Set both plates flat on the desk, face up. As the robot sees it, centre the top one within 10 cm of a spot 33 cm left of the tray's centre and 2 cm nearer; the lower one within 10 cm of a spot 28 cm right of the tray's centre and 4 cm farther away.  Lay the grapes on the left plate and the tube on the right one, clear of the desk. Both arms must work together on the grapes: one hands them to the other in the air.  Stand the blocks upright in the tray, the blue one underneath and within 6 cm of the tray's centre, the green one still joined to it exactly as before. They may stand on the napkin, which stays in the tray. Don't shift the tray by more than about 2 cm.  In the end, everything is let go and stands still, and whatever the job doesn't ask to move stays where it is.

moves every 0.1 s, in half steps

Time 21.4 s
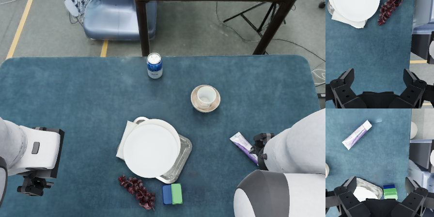C567 R559646271500600498496498400085e555559154 L432644275501600500499500400085e429560156

R487510498500504500500
R476518495499506499500
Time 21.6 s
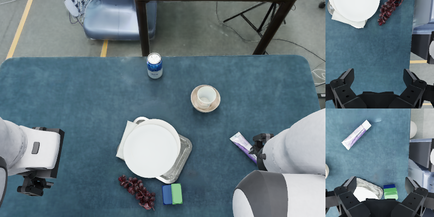C567 R558647270500600498494498400085e555559154 L432644275501600500499500400085e429560156

R444540489499514496500
R424554486499520496500
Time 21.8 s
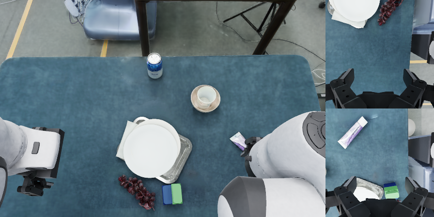C567 R551652269502600497488497401085e554559154 L432644275501600500499500400085e429560156

R409568483500522494500
R407570485500524494500
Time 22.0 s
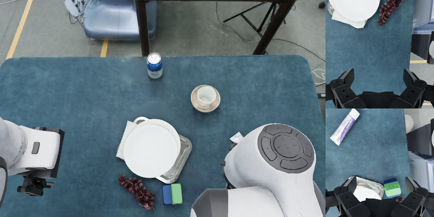C567 R542659267504600497479498402085e553559155 L432644275501600500499500400085e429560156

R404570485499524496500
R403570483499524496500
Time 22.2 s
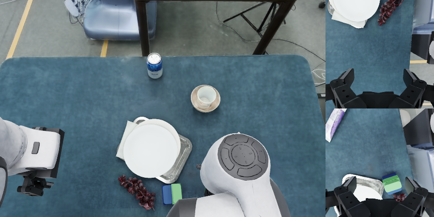C567 R532666265505600496470497405085e552557159 L432644275501600500499500400085e429560156

R406568483497526494500
R406568483497526494500
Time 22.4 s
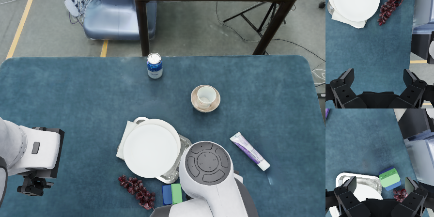C567 R522673263507600494461497408085e550555165 L432644275501600500499500400085e429560156

R404568485499524496500
R404570485499524496500
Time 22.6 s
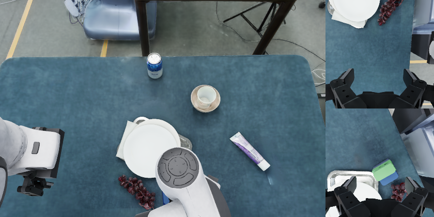C567 R512681261508599493452498412085e547553173 L432644275501600500499500400085e429560156

R405570482497526494500
R403568483497526494500
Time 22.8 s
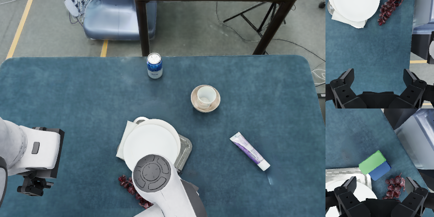C567 R502688258509599491444498417085e544552184 L432644275501600500499500400085e429560156

R411564489500522494500
R418560491500520494500
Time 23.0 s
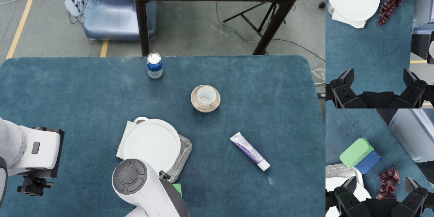C567 R493695256510599490437499422085e541553195 L432644275501600500499500400085e429560156

R442544493499514496500
R462528497499510499500
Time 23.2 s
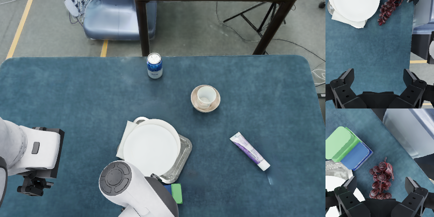C567 R487699256511599489433499425085e541554204 L432644275501600500499500400085e429560156

R487508501
R496502498
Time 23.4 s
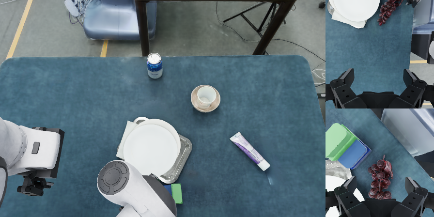C567 R486700256511599489432499426085e540554206 L432644275501600500499500400085e429560156

hold
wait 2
R501508501
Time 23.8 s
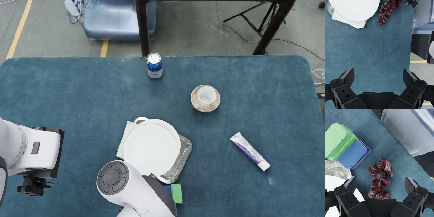C567 R486700256511599489432499426085e540554207 L432644275501600500499500400085e429560156

R501516501
R501538501
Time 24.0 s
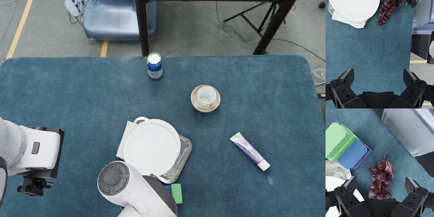C567 R486702256511599489432500426085e541555209 L432644275501600500499500400085e429560156

R501550501
R499558501
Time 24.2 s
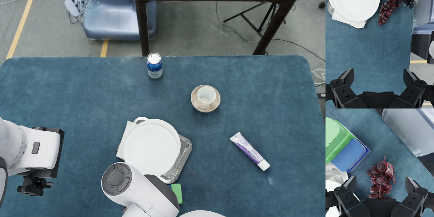C567 R487708255511599489432499426085e540557216 L432644275501600500499500400085e429560156

R497554503
R497548503
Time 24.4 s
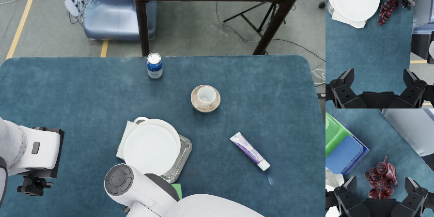C567 R487713255511599489432499426085e540560222 L432644275501600500499500400085e429560156

R497544503
R497530503500500500460
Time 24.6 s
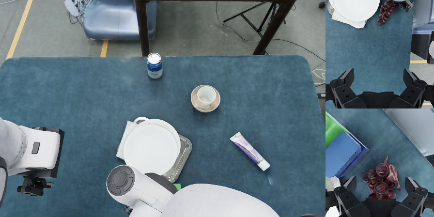C567 R487717255511599489432499426083e539562227 L432644275501600500499500400085e429560156

R497518503500500500460
R500506503501500499460
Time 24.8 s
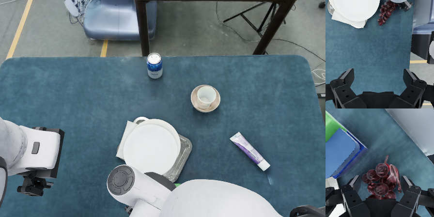C567 R487718256511599489432499426066e538563228 L432644275501600500499500400085e429560156

R499502501501500499460e486498491
R497500500500500500460e485498487
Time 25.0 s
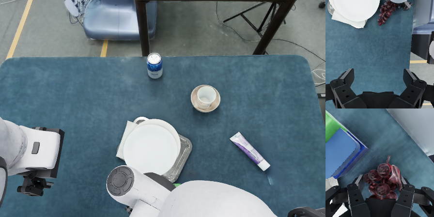C567 R487719256512599489432500426057e537563227 L432644275501600500499500400085e429560156

R497496500499500501460
R500476500499500501460 L504508499497492497460
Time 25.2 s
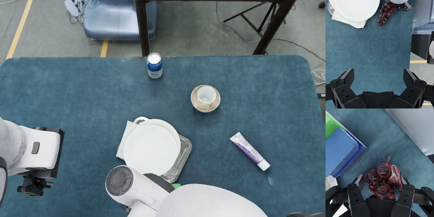C567 R486718256511599489432499427057e537562226 L432645275501600500500500400083e429559157

R501456501500500500460 L507516499493486493460
R504426510500492500490 L518534499486472485460
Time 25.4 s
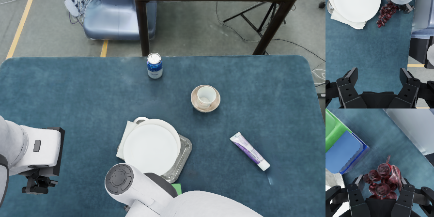C567 R486712257511599490433500426057e538559220 L434647274505600497508496400068e429559159

R504416516501486501490 L524546500484460480460
R515420549501472507490 L528554501481456477460
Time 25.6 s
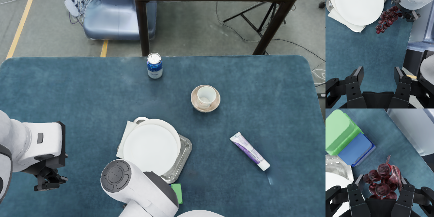C567 R487703260511599492439500421057e540556212 L436652274514599491523488403049e429556164

R522432572502456509490 L528556501480452475464
R538450595502448511490 L531556501480452475474
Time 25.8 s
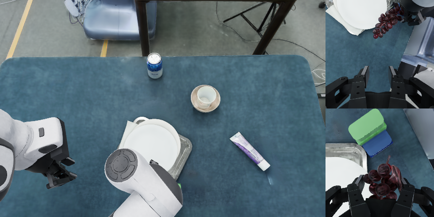C567 R490696269508600495455499411057e542554207 L439658274525596487539478411030e429555169

R548460603502442511490 L531556501480452475484
R557470597502444511490 L533554500480452475493
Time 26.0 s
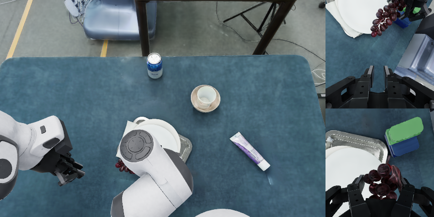C567 R496692280505600498476499403057e544554207 L443664273536592485552467421018e429553175

R556474590502446511490 L530556500481452474500
R540482564501462510490 L530556503481452477500
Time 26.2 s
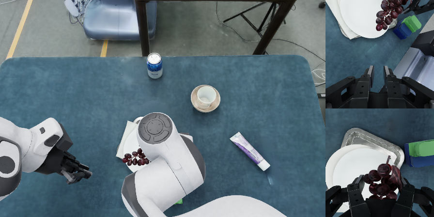C567 R502690289502600500494500400057e545554208 L446670273547587486562456435018e428552180

R522490542500478506490 L531556501481452477500
R504498513500488503490 L532554503480452475500
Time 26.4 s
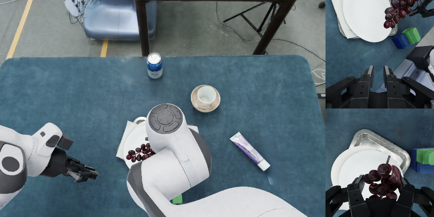C567 R503689292500600500501500400057e546554209 L449676273557581489568446451018e428551186

R498500504 L532556503481450474500
L530558503481450477500
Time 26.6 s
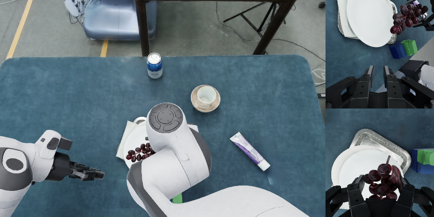C567 R503689292500600500501500400057e546554209 L452682273566575495570436469018e427551192

L531558501481452477500
L532556503483452475500
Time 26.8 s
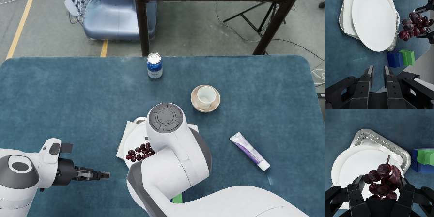C567 R503689292500600500501500400057e546554209 L455687273573568502568428488018e427552199

L529556505483452475500
L530558503481452477500
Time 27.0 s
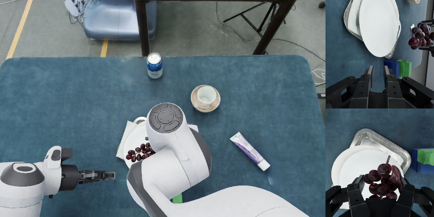C567 R503689292500600500502500400057e546554209 L458693273578562512562421506018e427553207

L530556503480452475500
L528554504484454477500
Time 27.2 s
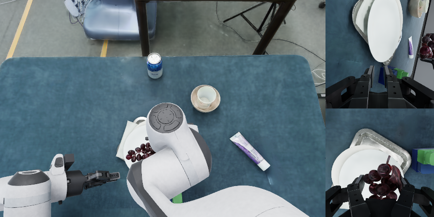C567 R503689292500600500502500400057e546554209 L461699273580556521552417522018e428555217

L527552503485456478500
L521538502489468485500
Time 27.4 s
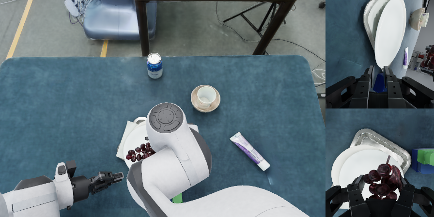C567 R503689292500600500502500400057e546554209 L464704273580551531541415534018e428558224

L515524502492482491500
L505506506496492496500
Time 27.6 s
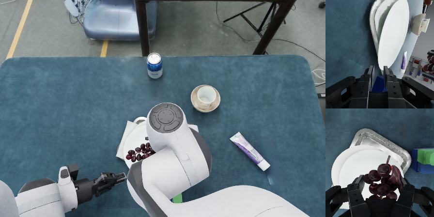C567 R503689292500600500502500400057e546554210 L465706273580550534537415538018e429559228

L501502504
hold
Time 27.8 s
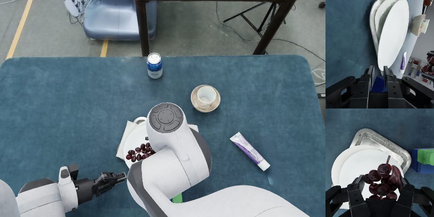C567 R503689292500600500502500400057e546554210 L465706273580550534537415539018e429559228

hold
hold
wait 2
